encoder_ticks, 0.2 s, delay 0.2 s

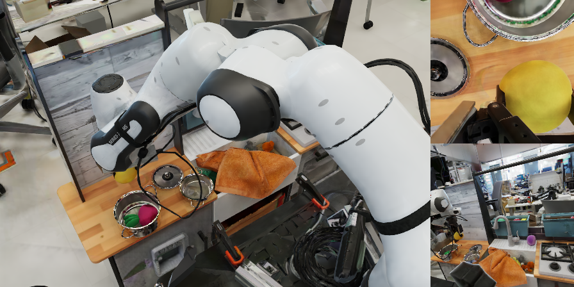R joints 22 57 -1 -87 -4 150 33, 674 253 105, 11 0 -99, 16 99 2, 57. Camera -83 422 992, 59 -36 -72, -52 -85 0
2296,2700,2032,1061,2008,3756,2428,57

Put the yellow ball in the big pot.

2331,2610,2046,929,2024,3740,2474,18
